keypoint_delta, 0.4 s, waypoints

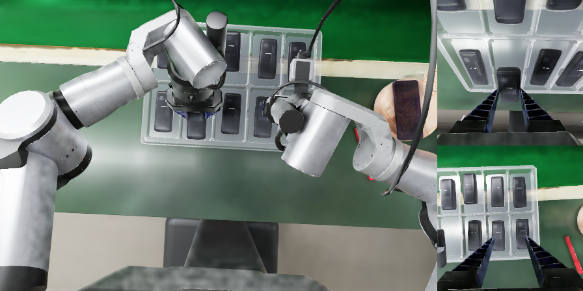R 160 751 136, 3 93 38, 100 0 -8, 67. L -54 790 116, -2 98 -22, 100 1 -3, 47. Camera 854, 0 100 5, 100 0 0

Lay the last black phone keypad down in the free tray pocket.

R500500500496500501505500500 L501500514479501500513501503
